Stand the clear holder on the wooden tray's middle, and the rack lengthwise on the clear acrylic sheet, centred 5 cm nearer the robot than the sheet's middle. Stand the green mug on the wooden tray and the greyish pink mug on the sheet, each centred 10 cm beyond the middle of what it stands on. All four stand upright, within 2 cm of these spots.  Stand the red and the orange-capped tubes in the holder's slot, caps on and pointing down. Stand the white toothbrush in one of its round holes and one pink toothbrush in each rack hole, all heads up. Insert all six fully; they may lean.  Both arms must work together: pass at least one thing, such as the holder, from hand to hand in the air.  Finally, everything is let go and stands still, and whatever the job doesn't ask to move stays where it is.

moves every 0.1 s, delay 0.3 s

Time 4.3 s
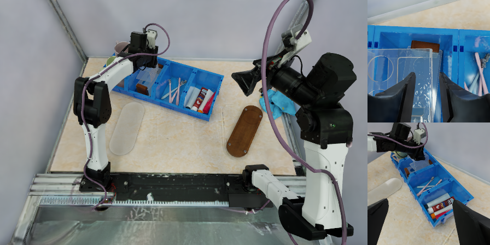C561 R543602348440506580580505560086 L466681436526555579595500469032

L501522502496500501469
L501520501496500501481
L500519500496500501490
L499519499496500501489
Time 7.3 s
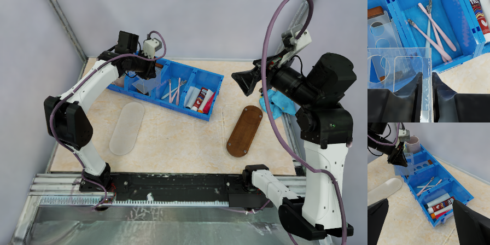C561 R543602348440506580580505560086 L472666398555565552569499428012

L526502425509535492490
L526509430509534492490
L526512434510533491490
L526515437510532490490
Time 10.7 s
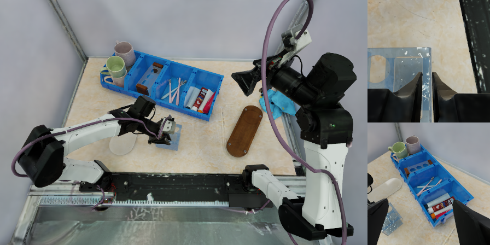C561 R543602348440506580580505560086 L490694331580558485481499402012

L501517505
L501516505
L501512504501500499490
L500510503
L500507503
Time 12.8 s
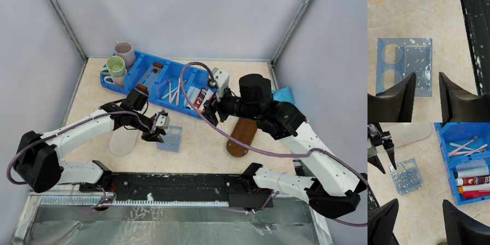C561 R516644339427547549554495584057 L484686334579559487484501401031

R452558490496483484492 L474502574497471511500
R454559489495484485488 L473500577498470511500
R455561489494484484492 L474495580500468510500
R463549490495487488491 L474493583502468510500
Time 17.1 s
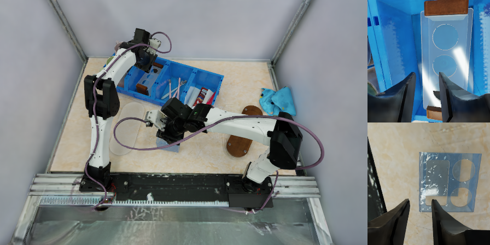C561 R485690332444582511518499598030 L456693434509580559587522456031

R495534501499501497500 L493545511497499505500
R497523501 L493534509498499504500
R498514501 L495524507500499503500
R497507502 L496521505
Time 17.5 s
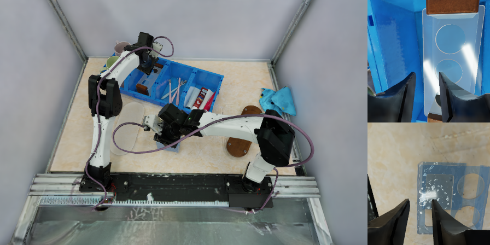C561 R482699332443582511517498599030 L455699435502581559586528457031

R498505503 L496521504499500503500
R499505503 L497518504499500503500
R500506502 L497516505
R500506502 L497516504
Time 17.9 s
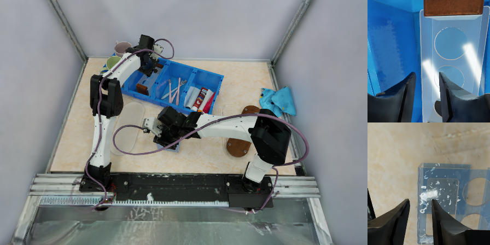C561 R481703332444582511517499599030 L455702436502581559586529457031

R500504502 L498515502
L498509501
hold
R499498501 L499498500
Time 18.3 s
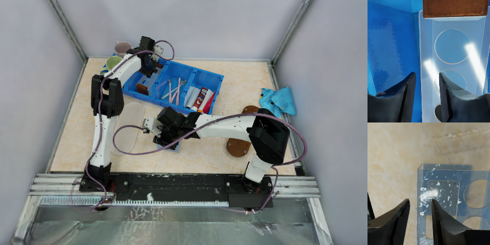C561 R481704332444582510517499598030 L455704437501581559585531457031

R499498501 L499498500
R499498501 L499498500
R499498501 L499498500
R499498501
R499498500
R499498500
R499498500
R499498501
R499498501
R499498500
R499498500
R499498500
R499498500
R499498500
R499498500
hold
R499498500500500501470 L500499500500500500470
R499498501500500501470 L500499500500500500470
R499498501500500501481 L500499500500500500476
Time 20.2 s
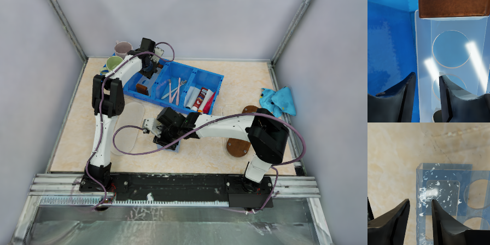C561 R481705332445583511518499598030 L454706437500581558585531457031

R500499501500500501489 L500499500500500499476
R500499501500500500489 L500499500500500499476
R500499501500500500489
hold
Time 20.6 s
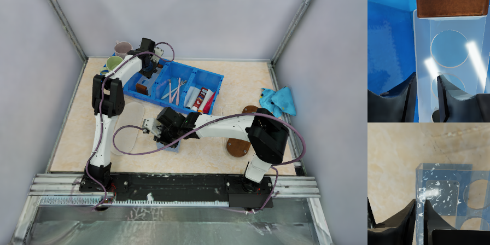C561 R481705332445583511518499598012 L454706437500581558585531457026

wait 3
L502499500
L503499500
R507487497498500497490 L501488494498500500490
R514475494497500493490 L500478489495500501490
R514460494497500494490 L499466488495500501490
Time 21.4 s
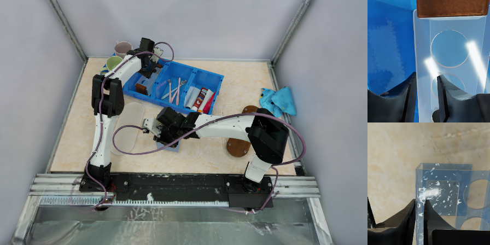C561 R481704332445583511518499598012 L453706437499582558585531457026

R512450495498499496490 L500457491497500501490
R521452495499500498490 L501457492
R529457496500500499490 L500462490
R552472494499502498490 L502470496499501500490
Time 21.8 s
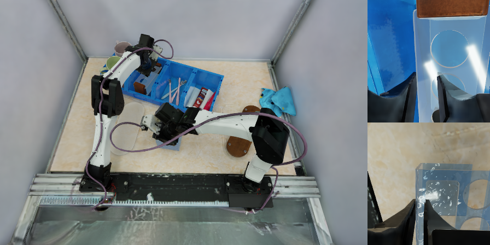C561 R482697332448585509518500598012 L453700435498583555585531456026

R569482494498502497490 L504478502501501499490
R580491493498502497490 L504493502
R586502488497500495490 L504502500
R583509486496498495490 L501503493
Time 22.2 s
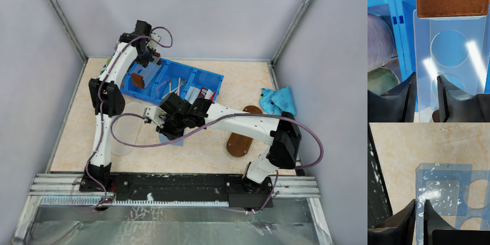C561 R488682332446583512520499598012 L453684436499581559585531458026

R579511486496496495490 L498498489500500500490
R576513491497495497490 L495495482
R573513494498494498490 L492483476505501498490
R570516502500496498490 L486464463510501497490
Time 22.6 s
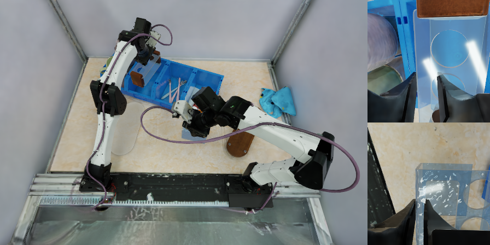C561 R512677332446582517526498596012 L452684435499582557585531457026

R567519508500497499490 L481455452513501496490
R564523514499499499490 L476458440512498496490
R562527519498500499490 L474465436511496497490
R559530519496502501490 L479478437510493497490
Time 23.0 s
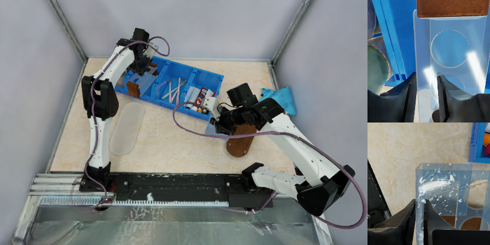C561 R537676336447581525533493594012 L447690421496587548584529455026

R557532519494504502490 L483491436508491498490
R545529513493504504490 L486501438507488497490
R534525508493503505490 L486506440507486498490
R513514502496499506490 L486514442508485499490
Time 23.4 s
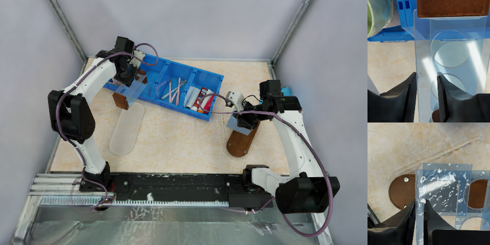C561 R558679344454582533544489589012 L438681401496585552586530458026

R500507499498497506490 L488521443507486499490
R493502498499496506490 L489529445506487500490
R492501497499497506490 L489533448505488500490
R492501497499497505490 L492528459506491500490
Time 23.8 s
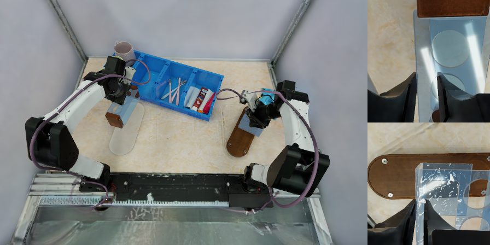C561 R574687349457585531553496585012 L430684375490584553591530470026

R492502497498498505490 L494522469506494500490
R493502496498498505490 L498510487506496500490
R495502496498499504490 L500504499506497500490
R497502497 L502501506504498501490
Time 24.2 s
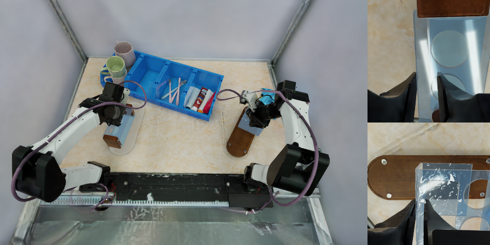C561 R573687349456584531551496586012 L426694356485584552593530477026

R498501498 L502502506504498501490
R499501498 L501503504503498501490
R500502499 L501503504503499501490
L501503503
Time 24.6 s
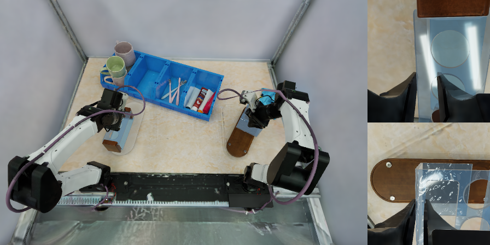C561 R572687349453583529550498586012 L425695354485583554593530480026

L501502502
hold
hold
hold
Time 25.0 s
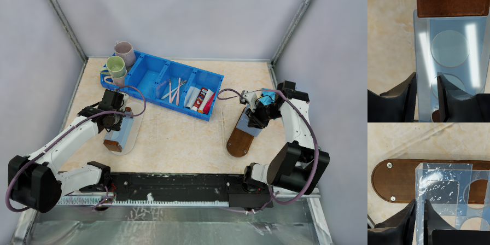C561 R572687349452583529550499586012 L425696354484582555593531481026

hold
hold
hold
hold
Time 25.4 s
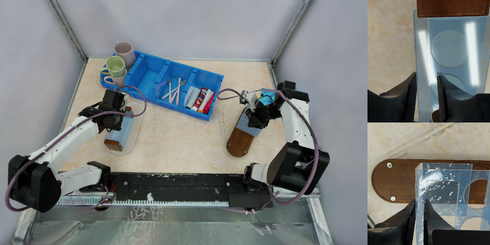C561 R572687349452583529550499586012 L426696355484581556593531482026

R499510502501500499490 L502511502499500500490
R497519505502499498490 L504521505498499500490
R497524504 L504525505
R499522504501499499490 L503521505
R501516505 L501514503501499500490
R502513505 L500511502
R501513502 L500507502
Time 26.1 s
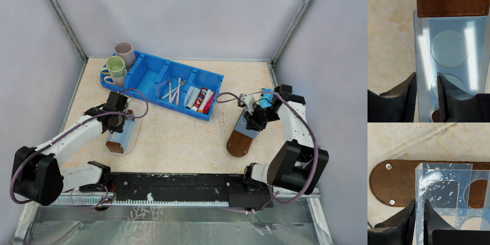C561 R571692348452583528550500587012 L426702355483583553593531481026

R500513500500500499490 L500504501
R500509500 L500503499
R501504501 L500502498
R501503501 L500502498498501500514
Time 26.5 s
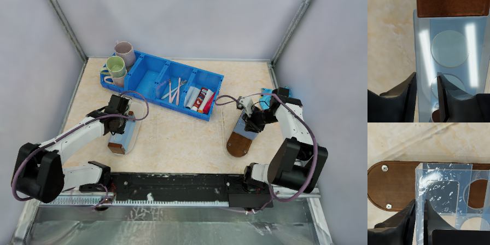C561 R571696348452583528550500587012 L426706355482583554593531483026

R501503501 L500502498498501500511
R501503502 L500502498498501500510
R501503501 L501503497
R501503501 L501503497
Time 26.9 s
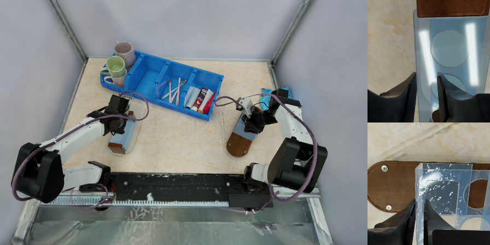C561 R571698348451583528550500587012 L426706356482582554593532483031

R501503501 L501502497
R501503501501500499520 L501502497
R501503501501500499520 L501502497
R501502501501500499518 L501502497
L501502498
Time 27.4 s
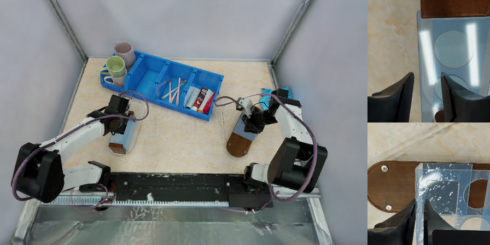C561 R571698348451583528550500587012 L426706356482582555593532483036

R500499498 L501502497
R500499498 L501502497
R499499498 L501502497
R499499498 L500489486495498502500
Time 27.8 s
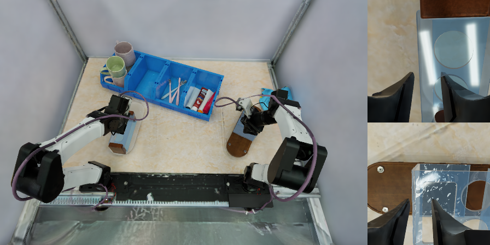C561 R571699349452583529550498587030 L426706356482582555593532483036

R499499498 L499476475491496503500
R500483488495500501500 L504457476493497503500
R500468479492499502500 L508442483499497502500
R504450481494499502500 L517432505510501499500
R507439487 L523428522517504496500
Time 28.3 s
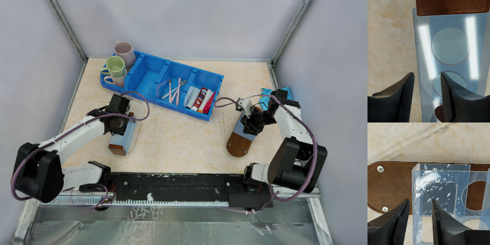C561 R571699349452583529549498587030 L427704352482585549593531480035

R508437497501506503500 L515436545523501496500
R506439504503512506500 L506443562526498495500
R497439514507520510500 L497453575527496496500
R488438522511526514500 L494455585529496495500
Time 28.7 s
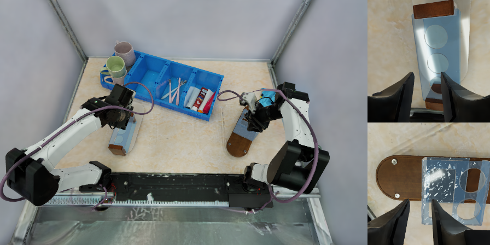C561 R572686346452584526550502587030 L434687353489584554593528476035

R479434526515530518505 L496451590531497494500
R474429529520533519505 L500445593534499493500
R471425532524533519506 L500441594535499492500
R471423533526534519500 L500439593536499492500
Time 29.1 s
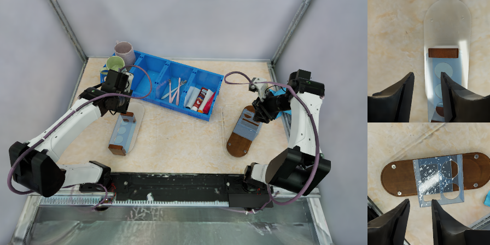C561 R573670350454580539564499577031 L434679370490575565595527483035

R471426530525529518500 L499435594538499492500
R471430527524525517500 L499431594540499491500
R474443522520518514500 L498440589540499492500
R478452518516512511500 L495449584539498492500
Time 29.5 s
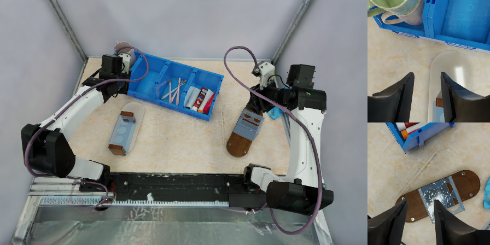C561 R565654354457566562580497559036 L434673391493563577596524489035

R491464516513510507500 L494475560530498494500
R500471515510508505500 L494494539521498496500
R504475514510507503500 L495488521517498498500
R504476512509505502500 L496482511514498498500
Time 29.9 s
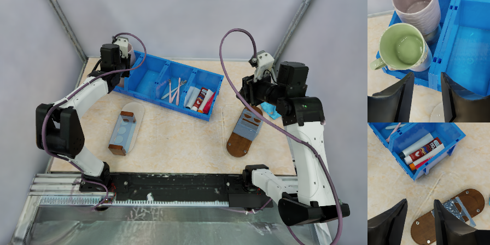C561 R553641357459550576588500548036 L434669417496542591598519495035

R503477511510504501500 L496475509513498499500
R502477510509503501500 L495473508512497499500
R502479509509502501500 L495476506510497499500
R501485507506501501500 L494479505509497499500
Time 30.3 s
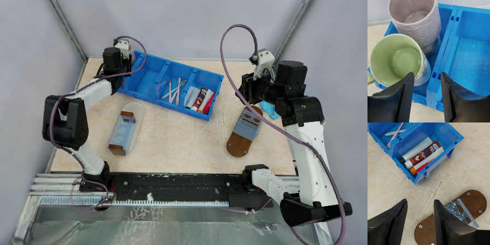C561 R553640358461548578590502544036 L434674422498536593598517496035

R500492504504500500500 L494481504508497499500
R500498502 L495484503507497500500
L496487501505498500500
L497490500503498500500
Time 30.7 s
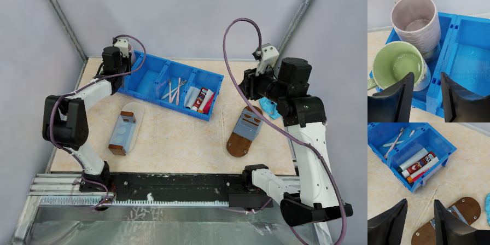C561 R553634360462542582591499542036 L434671424498532595599516497035

R500502499 L498492499
R500502499 L498494498
R500502499 L499496499
R500502499 L500498499
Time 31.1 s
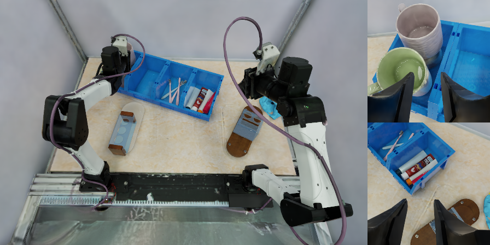C561 R553634361462541583591499542036 L433669425497527596599516499035

R500502499
R500502499
R500502499
R500502499
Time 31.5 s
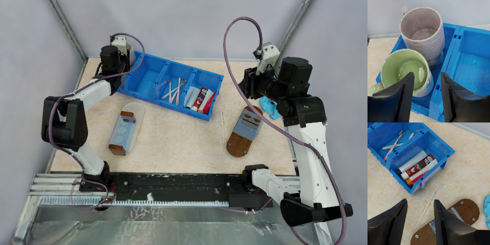C561 R553634361462541583591499542036 L433667424496526596599516500035

R500502499
R500502499
R500502499
R500502499
R500502499
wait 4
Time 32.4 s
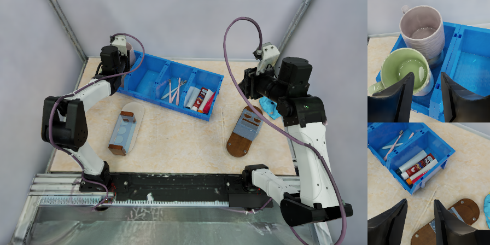C561 R553634360462541583591499542036 L432668424496527596599516500035

L499502508503500502500
L498505516506500503500
L497515521505500504500
L496526524503500504500
L494530523501500503500
L493525521
L493519519502500501500
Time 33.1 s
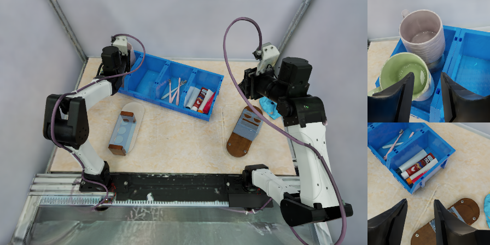C561 R553634360462542583591499542036 L433669427496525597598518500035

L494516519502500501500
L496509515
L498503512503500500500
L499498509504501500500
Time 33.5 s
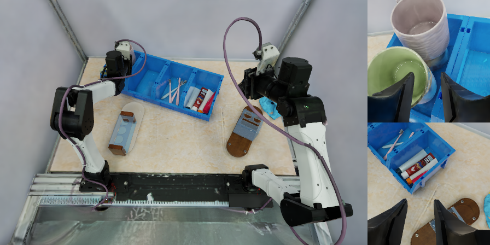C561 R553634360462542583591499542036 L431679431494528596598520500035

L499495508504501500500
L500496507503501500500
L500498507
L500499506
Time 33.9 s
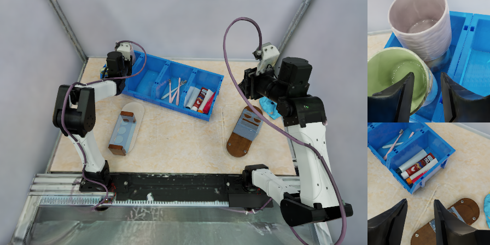C561 R553634360462542583591499542036 L430682433493528596598521501035

L500501504
L501501502
hold
hold
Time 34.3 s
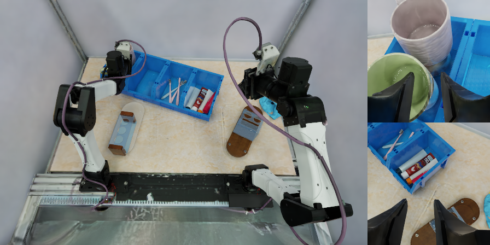C561 R553634360462542583591499542036 L430681434493526596598521501035

hold
hold
L500501500500500500465
L500501500500500500465
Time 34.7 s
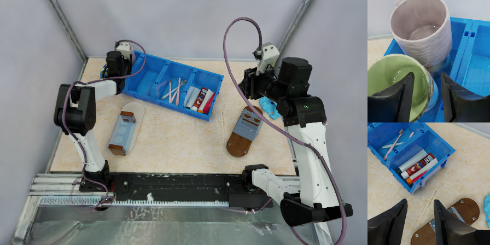C561 R553634360462542583591499542036 L430681435494525597598521501035

L500501499500500500477
L499500499500499500492
L499500499500499500492
L499500499500499500492
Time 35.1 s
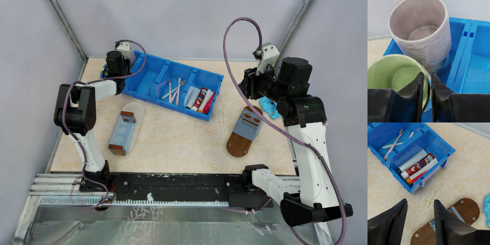C561 R553634360462542583591499542036 L430681435495525597598521500009

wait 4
L502494496498500500492
L505488493495500501492
L505478491495500501492
L504468489496500501492
L507471481491500498492
L510473474486501495492
L504462471481499489492
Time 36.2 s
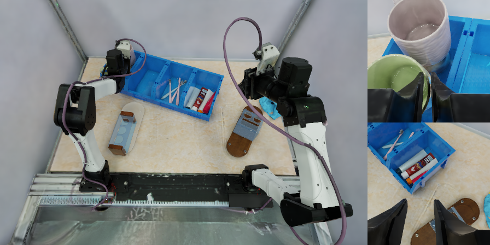C561 R553634360462542583591499542036 L430681434495529596598521499009

L499452468479497485492
L494435477486495484492
L491424484493494483492
L509438473498496488492
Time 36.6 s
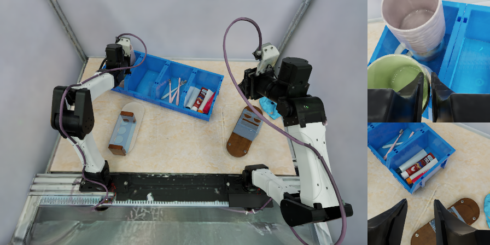C561 R553634360462542583591499542036 L432680430496542591598518496009

L529457460500499492492
L546477445501501495492
L559485438501503497492
L559487440504502497492
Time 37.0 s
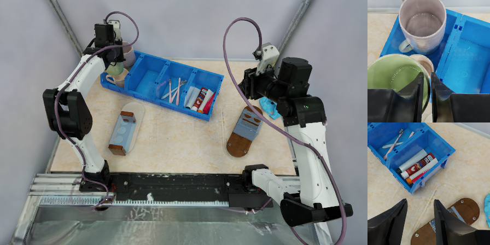C561 R553634360462542583591499542036 L431663427498554584600504501009

L551486446506500498492
L544490451508498498492
L543494454509497497492
L543500456509497496492
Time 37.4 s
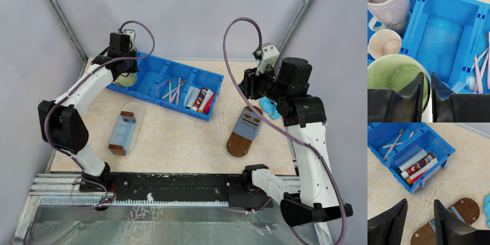C561 R553634360462542583591499542036 L451664409506558582600501492009

L544503458510497495492
L543507461510496495492
L542509463510496494492
L541512465510496494492
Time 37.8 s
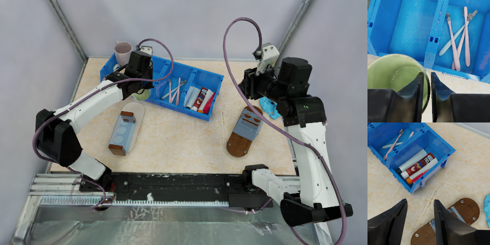C561 R553634360462542583591499542036 L467669391510558581599501486009

L540516466509495494492
L539521466508497495492
L540528465506498497492
L533530469504499500492
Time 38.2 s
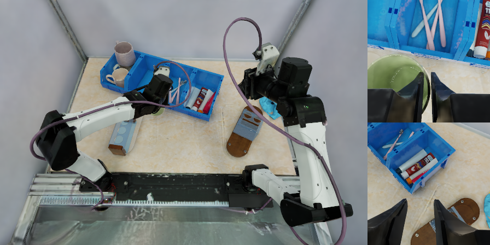C561 R553634360462542583591499542036 L481677378515557581598500482009

L525527474503499502492
L511512488504497501492
L499500499506495500492
L493494505506493500492
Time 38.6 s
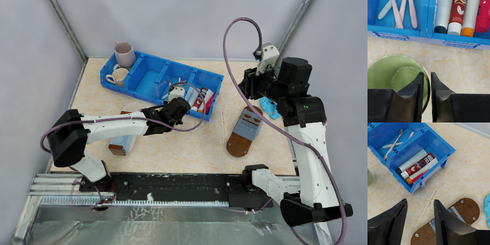C561 R553634360462542583591499542036 L496688364521556580597499476009

L491493506506494501492
L491494505505494501492
L492494505505495501492
L493495504504496501492
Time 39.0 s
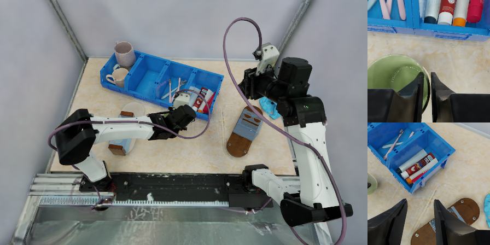C561 R553634360462542583591499542036 L501692360522556580597499474009

L494496502503497501492
L496497501
L498497500
L500497499
